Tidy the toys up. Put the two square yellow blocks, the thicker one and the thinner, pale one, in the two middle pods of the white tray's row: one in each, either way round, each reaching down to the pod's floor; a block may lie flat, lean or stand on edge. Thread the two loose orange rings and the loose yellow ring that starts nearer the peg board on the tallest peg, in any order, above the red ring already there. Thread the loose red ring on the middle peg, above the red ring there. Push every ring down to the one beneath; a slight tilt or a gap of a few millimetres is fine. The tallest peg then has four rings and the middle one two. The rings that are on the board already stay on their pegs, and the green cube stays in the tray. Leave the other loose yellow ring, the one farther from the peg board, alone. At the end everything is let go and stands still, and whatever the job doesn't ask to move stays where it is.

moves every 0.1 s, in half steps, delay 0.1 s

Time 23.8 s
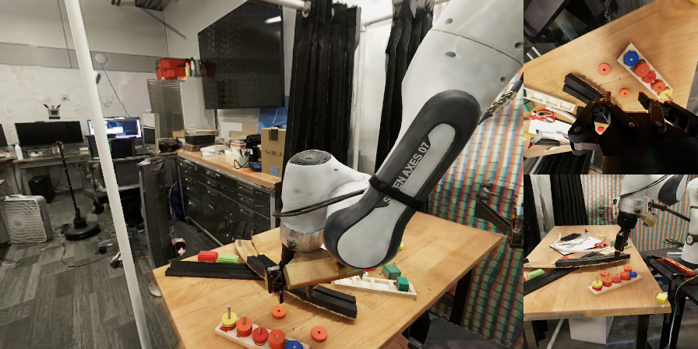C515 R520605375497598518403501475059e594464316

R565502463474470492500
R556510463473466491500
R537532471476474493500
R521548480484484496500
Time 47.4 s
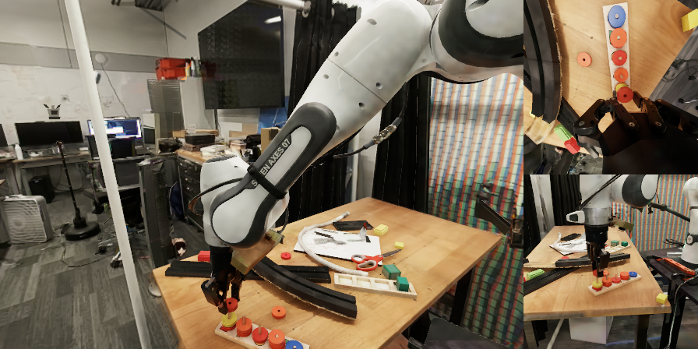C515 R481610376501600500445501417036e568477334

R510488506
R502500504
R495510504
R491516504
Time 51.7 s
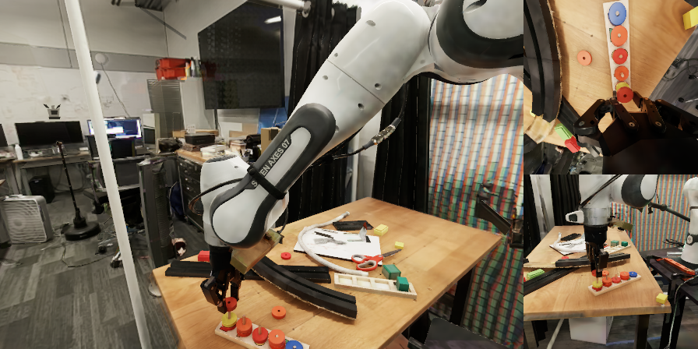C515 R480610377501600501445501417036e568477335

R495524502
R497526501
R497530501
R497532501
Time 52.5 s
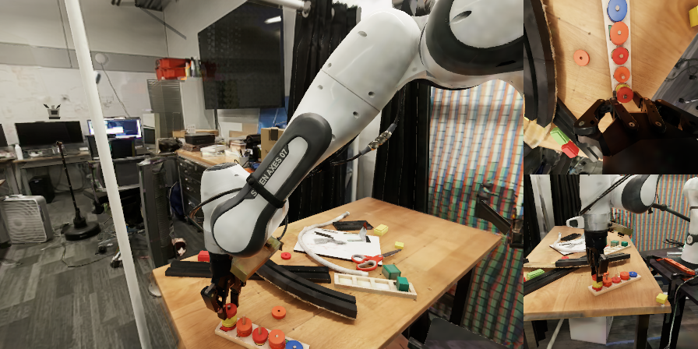C515 R480615377501600500445501417036e566479336

R495526504
R495526504
R494528506
R496530507
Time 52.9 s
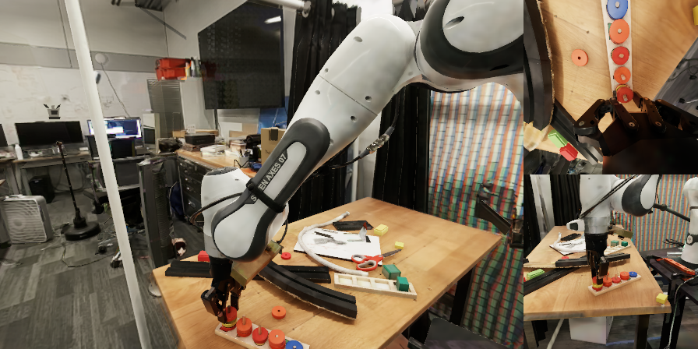C515 R480617376500600500445500417036e565480337

R496532507
R496532507
R497528505
R497534505
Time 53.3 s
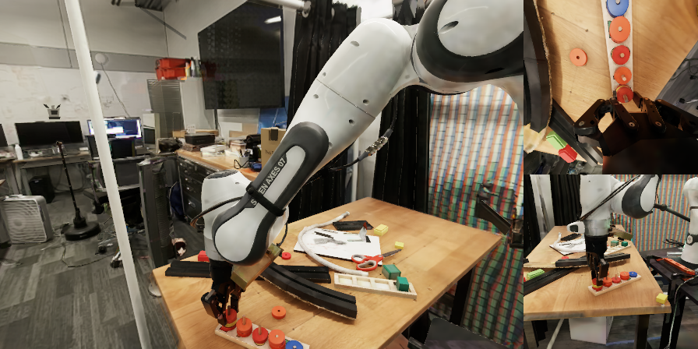C515 R480618377500600500445500417036e565481337

R497540505
R497540505
R498540503
R498540503
R498540503
R498540503
R498540503
R498540503
R498540503
R499520502498500499518
R500500500498500499518
R500500500498500499518
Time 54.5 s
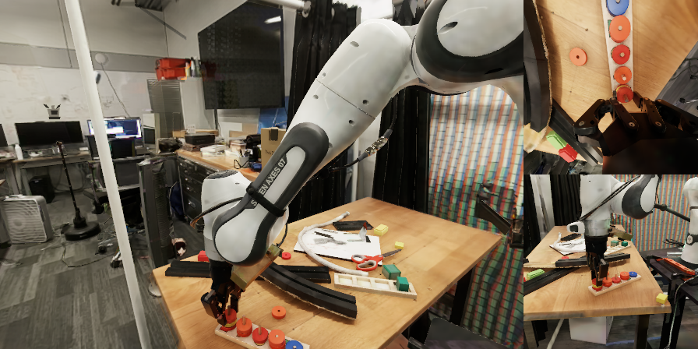C515 R479618377500600501445500417040e565481337

R500500500498500499511
hold
hold
hold
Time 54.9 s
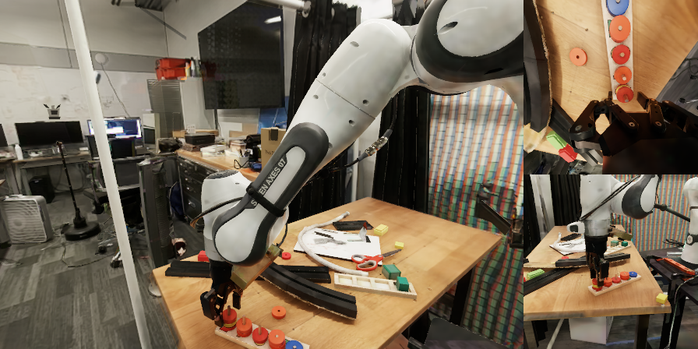C515 R479618377500600501445500417054e565480337

R500482500
R500464500
R512430500
R525402500
R554414505498496499500
R581438511498494499500
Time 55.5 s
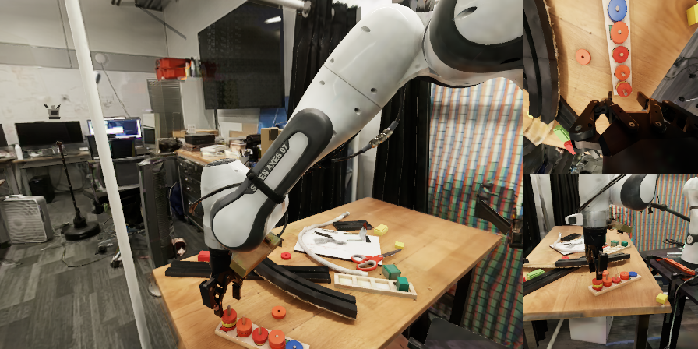C515 R480610378500600501444501417054e568478335

R600468510498492499500
R611490510498492499505
R612498508498492499505
R605498509499492502500
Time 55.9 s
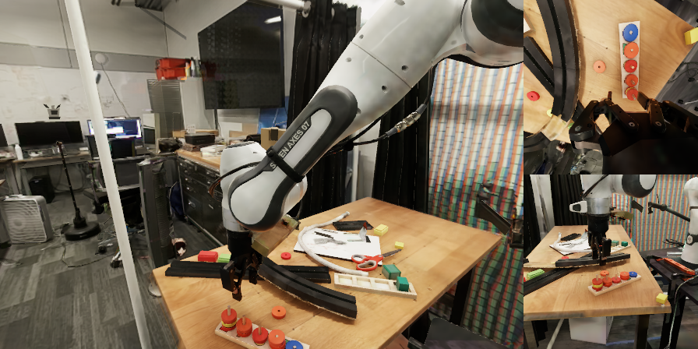C515 R492604381501600500446501416057e576472331

R601508513500492504500
R597518516500490504500
R589524514500490504500
R559538510501494503500
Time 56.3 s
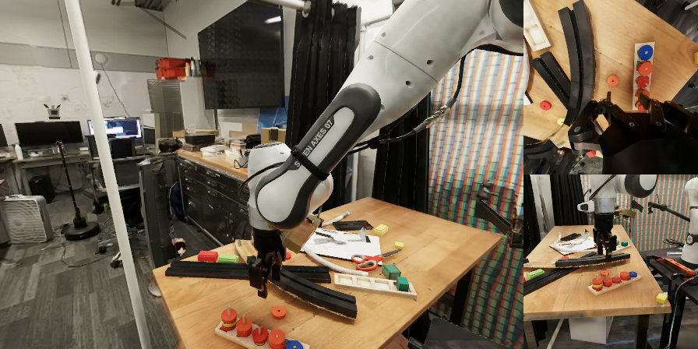C515 R504605384502600500449501414059e582470329

R530546508
R509548505
R497550505
R495548509
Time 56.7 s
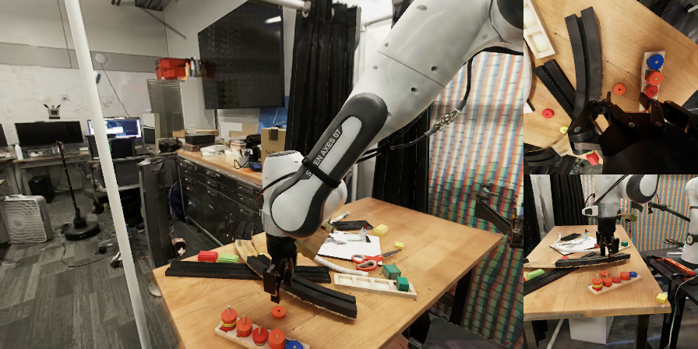C515 R512611385501600500450500413059e583470330

R496540511
R496534511
R493530512
R490528513
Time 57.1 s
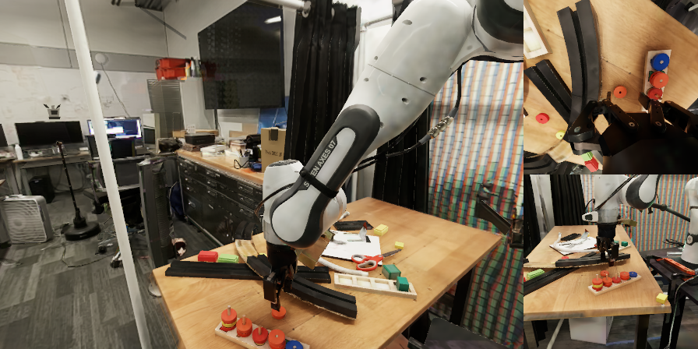C515 R512616385501600499450500414059e580471333

R489528515
R489530515
R489526515
R491520516
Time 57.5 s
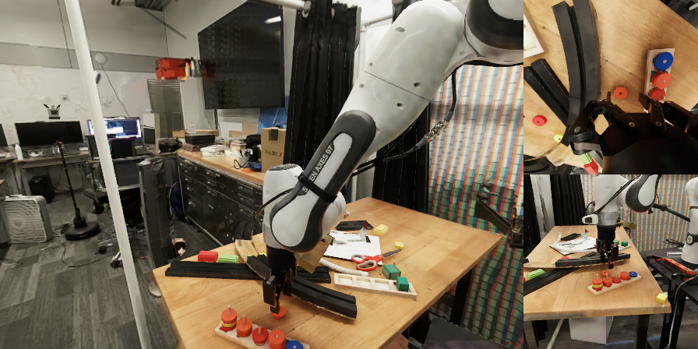C515 R511618385500600499449499414059e579472334

R492514514
R492510514
R493510512502494501500
R493510512502494501500
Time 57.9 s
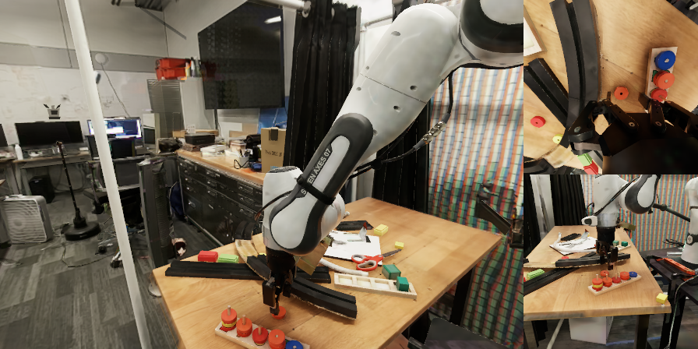C515 R511619386500600499449499414059e578473335

R494510510
R496508507
R498506503
hold
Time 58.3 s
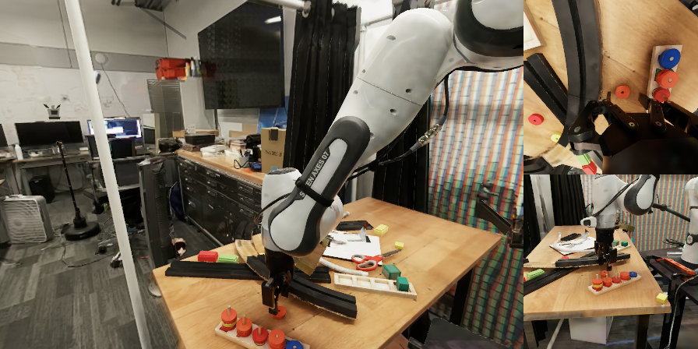C515 R510620387500600500452500413059e577474336

hold
hold
hold
hold
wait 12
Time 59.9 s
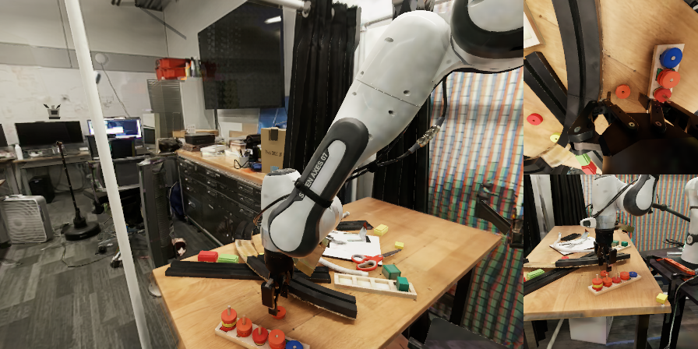C515 R510621387500600500452500412059e577474337

R500504500
R497510501
R497512501
R496518502
R496524502
R496526502
R496532502
R496534502
R495532504
R498528503
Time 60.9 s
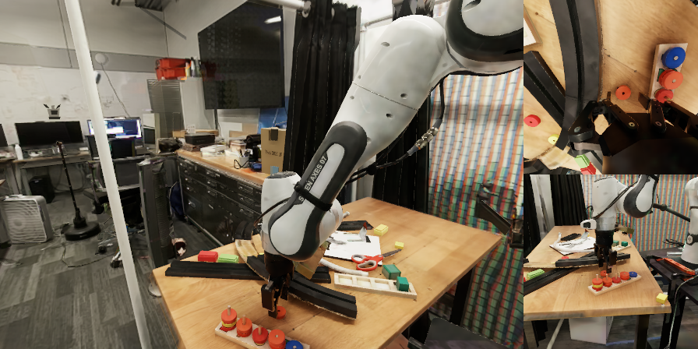C515 R510623387500600500452500412059e576475337

R499522502
R498518503
R498516503
R498516503
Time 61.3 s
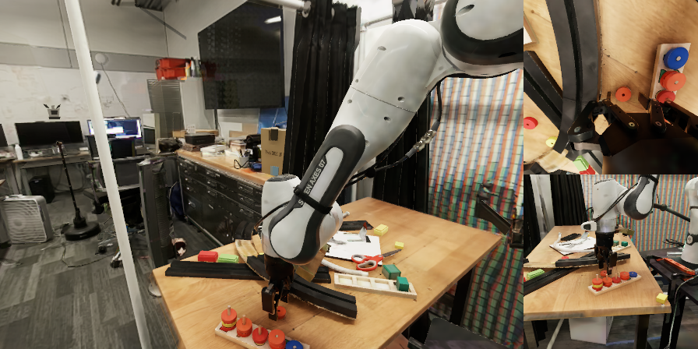C515 R510624387500600499452499412059e575475338

R498516503
R498516503
R498514503
R500510504
R497504505
R495500504
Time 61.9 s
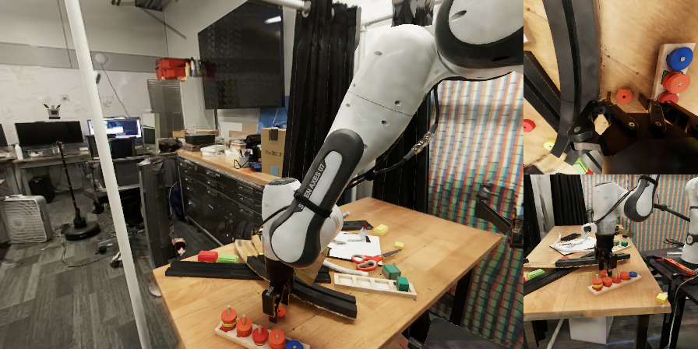C515 R510626387500600499452499412059e574476339

R496498502
R497498501
hold
hold
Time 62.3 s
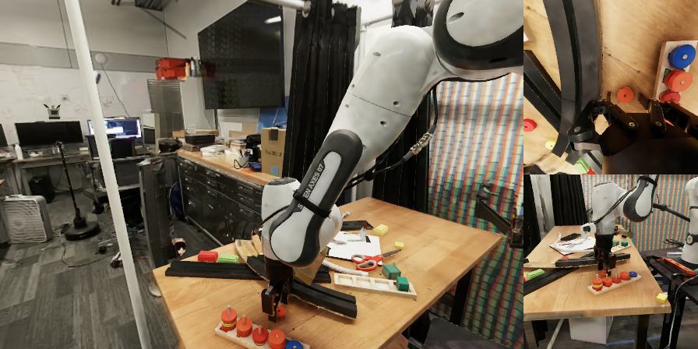C515 R510626388500600500452500413059e574476340

hold
R499500497500500500460
R501498498500500500460
R501498498500500500460
R503500499500500500460
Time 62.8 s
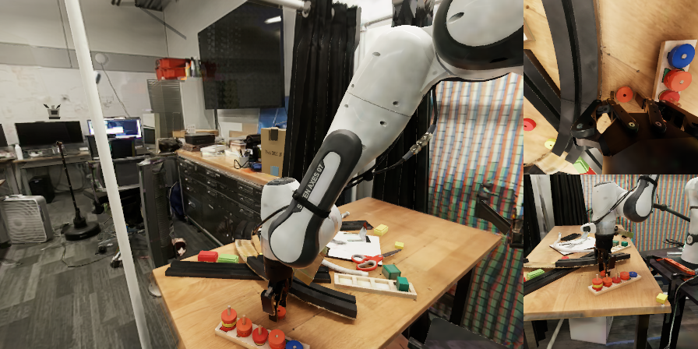C515 R510626387500600500452500412042e574476339

R503500499500500500463
R503500499500500500465
R503500499500500500465
R503480499500500500465
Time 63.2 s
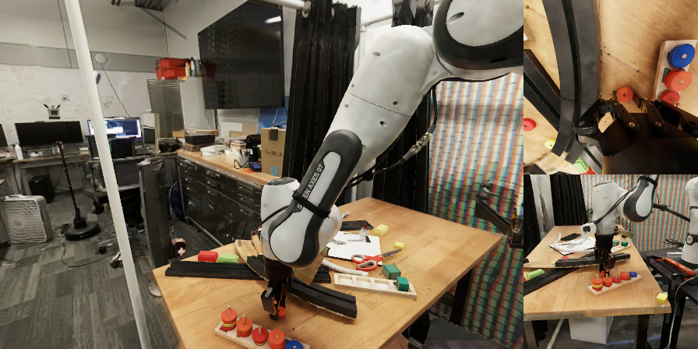C515 R510626387500600500452500412036e574476339

R503460499
R503418499
R504380498
R477366484
R450366467
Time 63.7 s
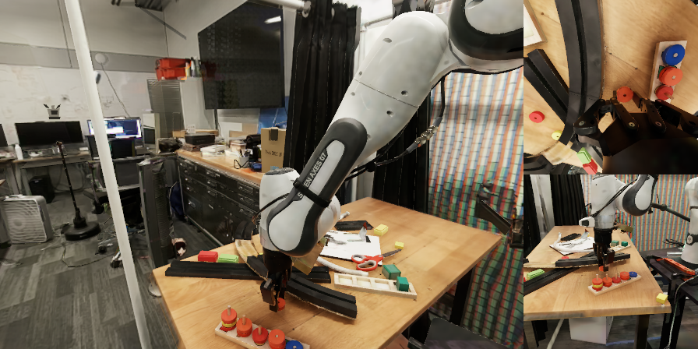C515 R509618389500600501452501412036e577474336

R427406450
R414446440
R412478441
R416498450494502499490
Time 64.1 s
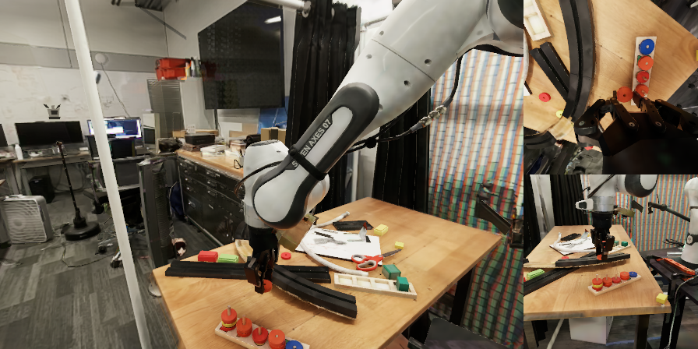C515 R499603384500600503452502412036e581470329

R422506463494502499490
R436508475
R446512486
R457516492
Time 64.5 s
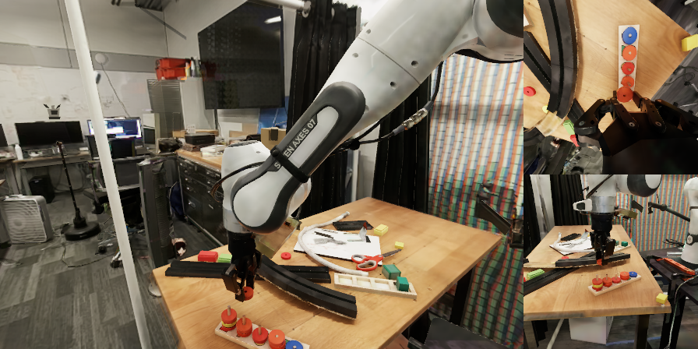C515 R490603378499600501452501412036e577472329

R469512494
R474514497
R477514496
R477512496
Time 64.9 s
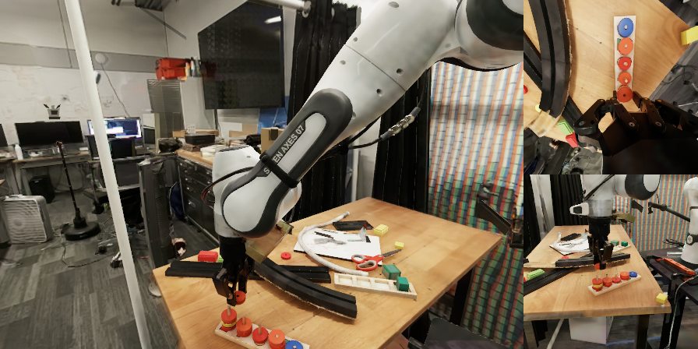C515 R485606377499600501451500413036e573474331

R481510496
R481510496
R480510498
R479512497
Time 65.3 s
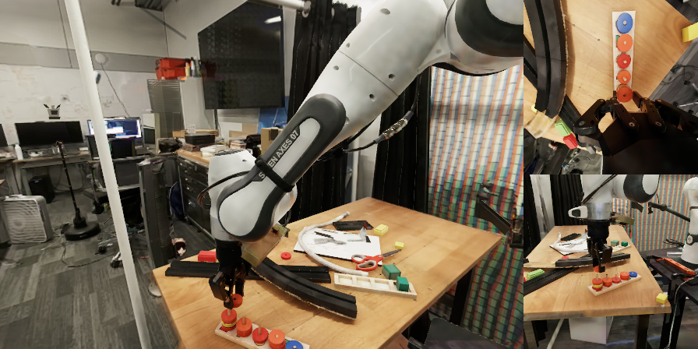C515 R483607377500600500451500413036e571475332

R479510497
R483508497
R485504498
R489500499
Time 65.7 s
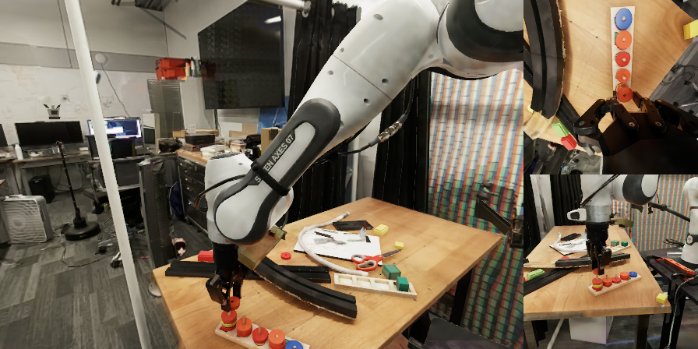C515 R482609377500600500451500413036e570476333

R489498499
R491498500
R492498498
R492500498
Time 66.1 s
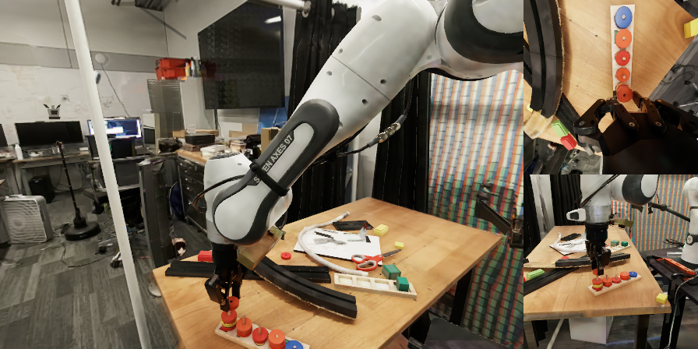C515 R481609377500600500451500413036e569476333

R497500498
hold
hold
hold
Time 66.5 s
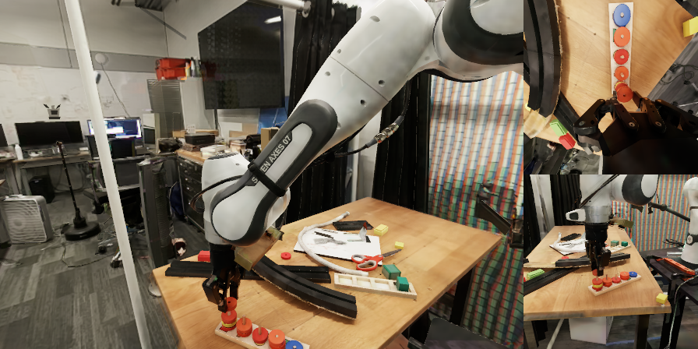C515 R480609376500600500452500412036e569477334

hold
hold
R501502503
R499504502
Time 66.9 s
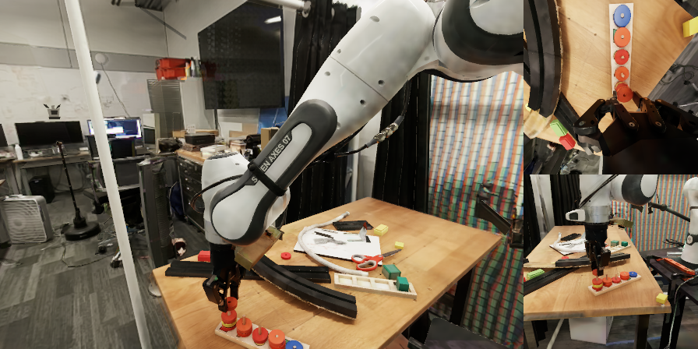C515 R480609376500600500452500413036e569477334

R499506502
R497506501
R495508502
R493506501
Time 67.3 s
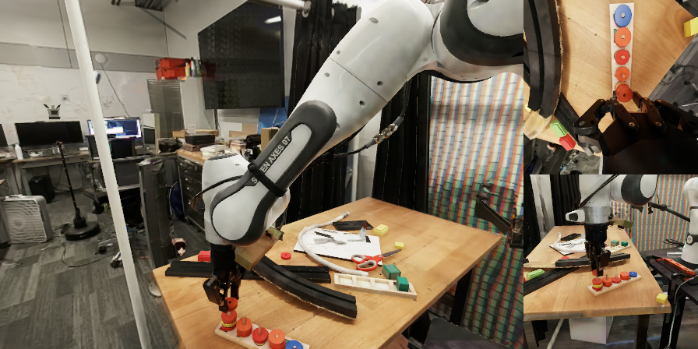C515 R480609377500600500452500413036e569477334

R492506502
R490506501
R490508501
R490508501
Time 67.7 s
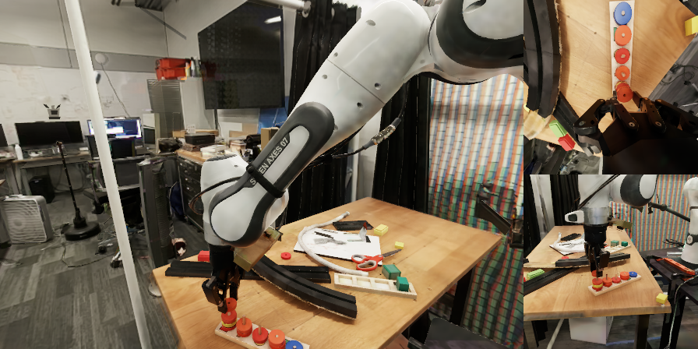C515 R480610377500600500452500413036e568477335

R493506501
R495506502
R497510501
R500514500
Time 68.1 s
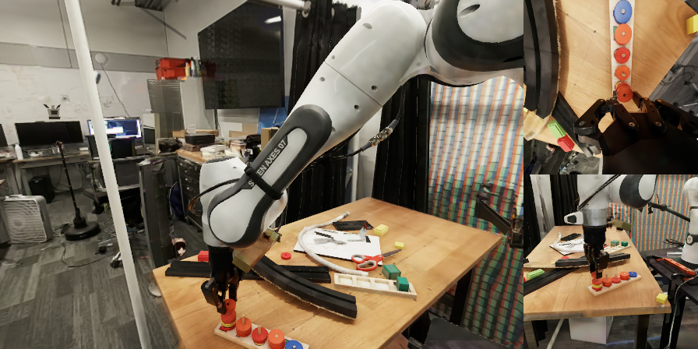C515 R479611377501600499452500413036e567478335

R501516498
R501520498
R500520500
R497522501
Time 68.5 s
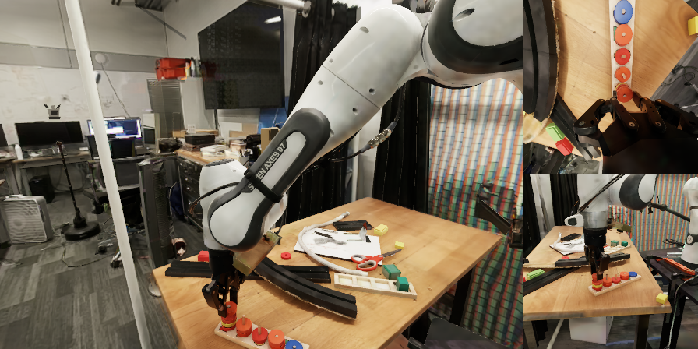C515 R480613377502600499452500412036e567479336

R497518501
R496518502
R496520502
R496522502
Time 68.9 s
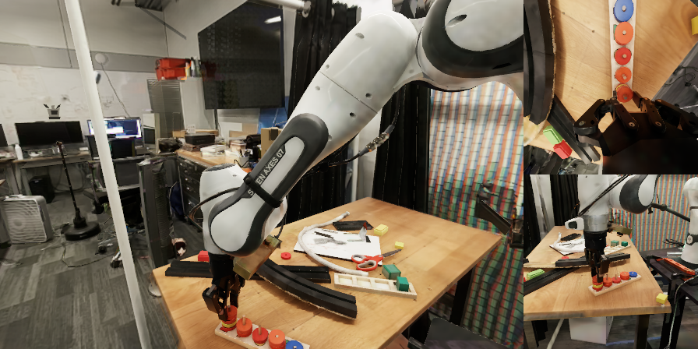C515 R480615376502600499452500412036e566480336

R498526503
R499532502
R499538502
R499538502
R500500500500500500490
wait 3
R500500500500500500519
R500500500500500500519
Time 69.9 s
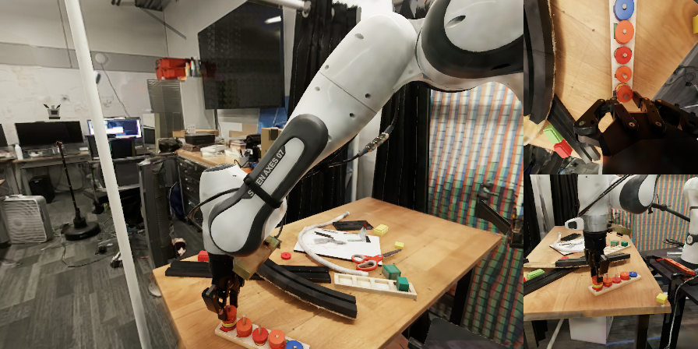C515 R480615377502600499452500412036e566480336

R500500500500500500519
R500500500500500500512
hold
hold
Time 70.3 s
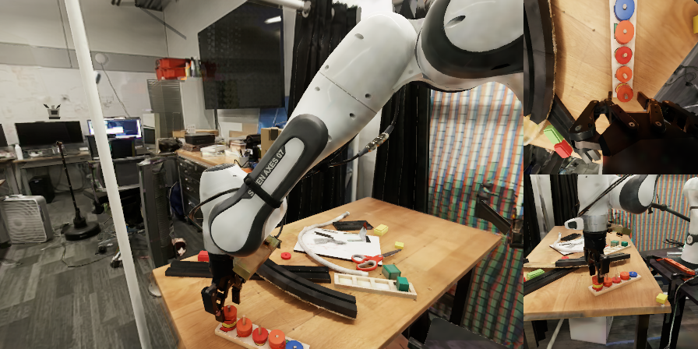C515 R480615377502600499451500413055e566480336

hold
hold
hold
hold
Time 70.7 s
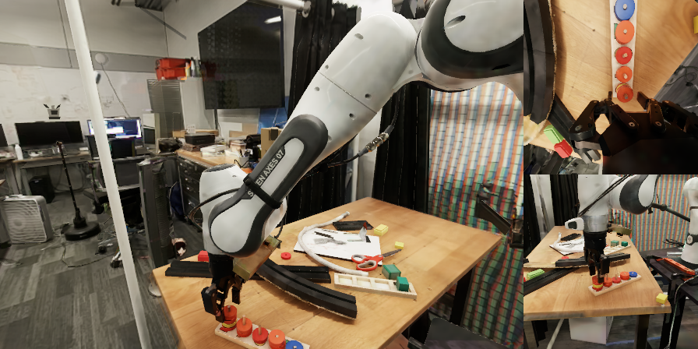C515 R480615377502600500452500412055e566480336

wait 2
R500478500
R499456497
R512434467500492500500
R526420434500486500500
R539434407499480502500
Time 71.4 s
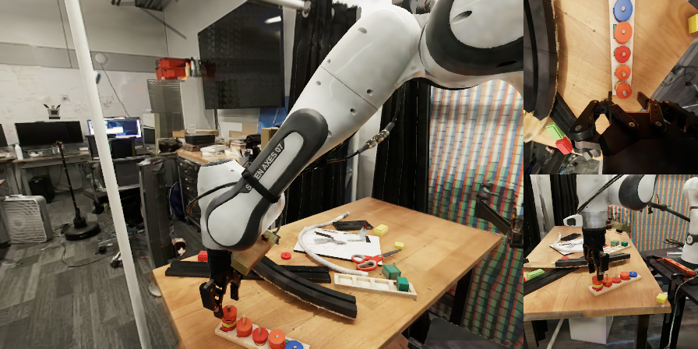C515 R479611376502600499452500412055e567478335

R552454392499478502500
R561476392502478501500
R555488419502482501500
R551492423502482504500
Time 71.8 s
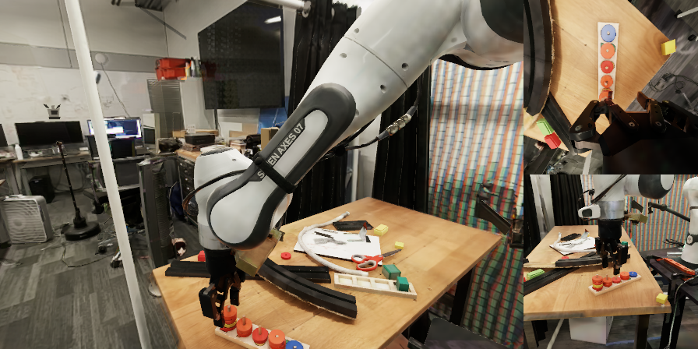C515 R482605362503600498461500408055e573473328

R549494422502482505500
R549494413502480505500
R543492428502482505500
R544490426503482506500
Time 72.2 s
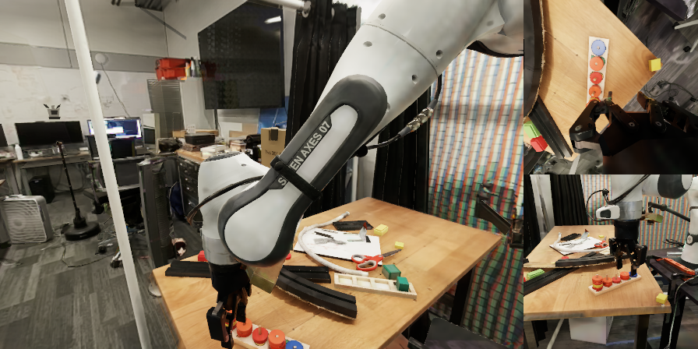C515 R487605350503600498469499405055e577470323

R545490424503482506500
R548492415503480506500
R541492431504482505500
R542494430504482505500
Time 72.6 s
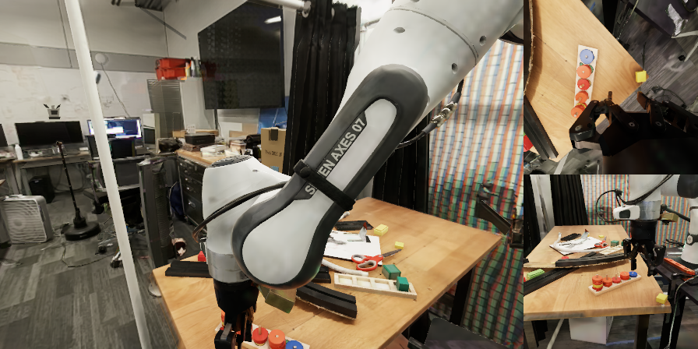C515 R491605339503600498477499403055e581468318

R543494428503480506500
R546496418503478506500
R542496434503482506500
R529518457503488506500
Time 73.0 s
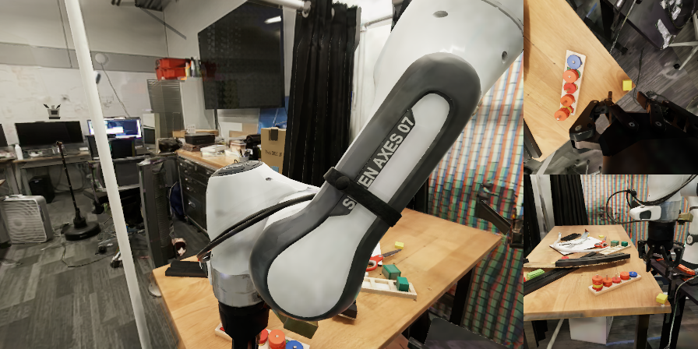C515 R494605329503600498485498401055e584466314

R515536481503492506500
R507550492503496506500
R500554496502496504500
R498552496503496502500
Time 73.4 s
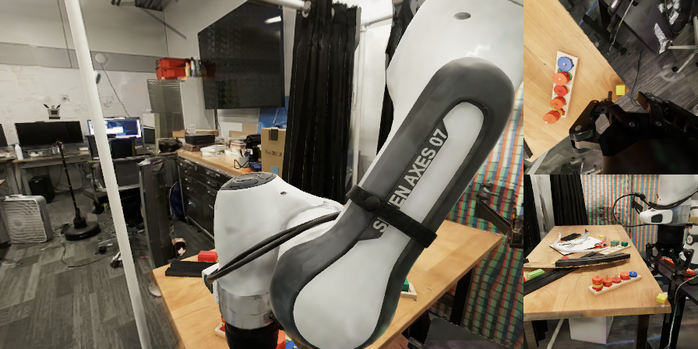C515 R497608322501600498489498401055e585466312

R498540496
R494532499
R492526502
R489524503504498505500
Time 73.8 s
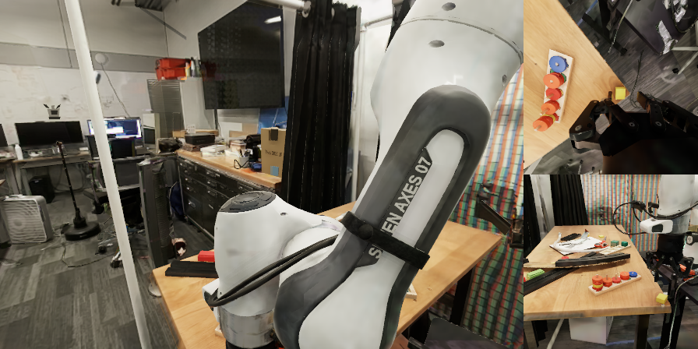C515 R497614322502600498491498400055e580468315

R489524503
R488524505
R488524505
R491520504
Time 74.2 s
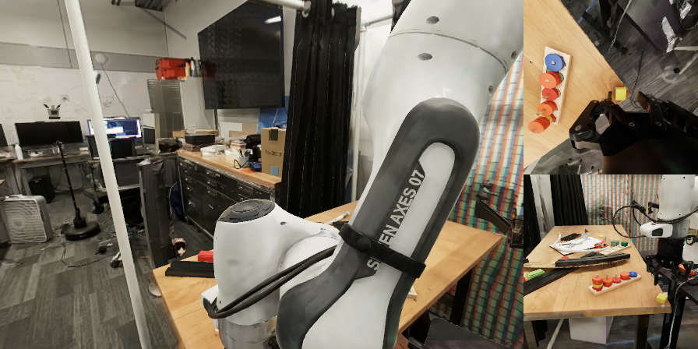C515 R496616322501600499491499400055e578469316

R492514502
R493508501
R495506502
R495504502
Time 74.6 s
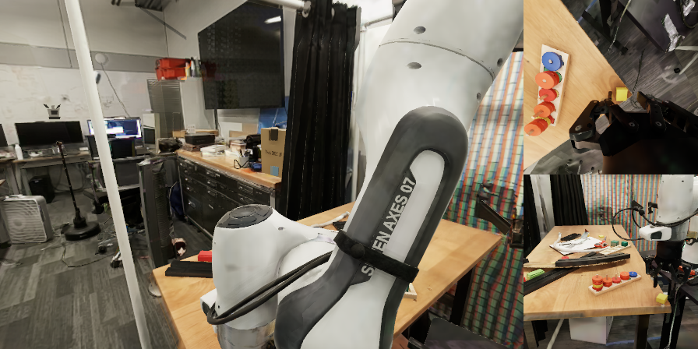C515 R496618322502600498491499400055e576470317

R495504502
R497504501
hold
hold
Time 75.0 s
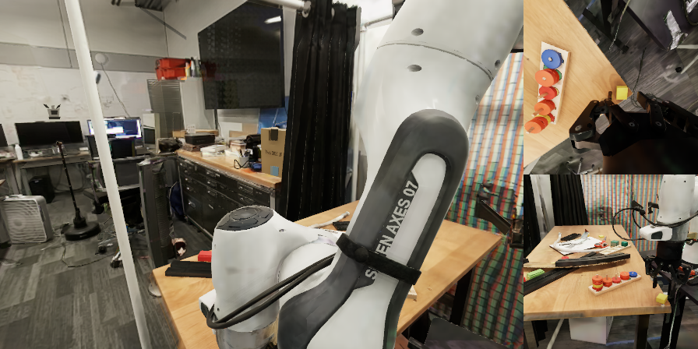C515 R495618322500600500491500400055e576470317

hold
hold
R503500502
R503500502
R504500500
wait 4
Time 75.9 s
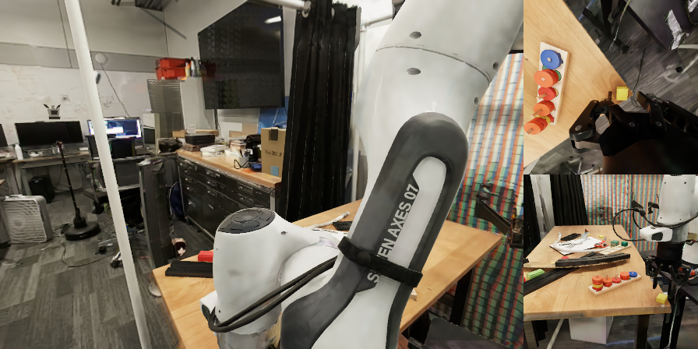C515 R495619322500600500491500400055e575470318

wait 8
R498502503
R495508504
R494512503
R494518503
R494524503
R495526502
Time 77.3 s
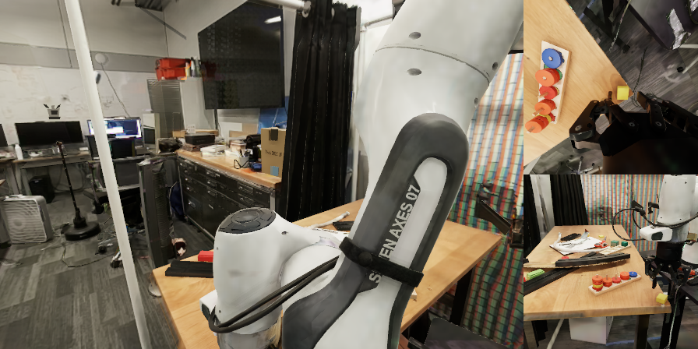C515 R495619323499600501492501400055e575470318

R494530499
R495532497
R493528496
R495524497
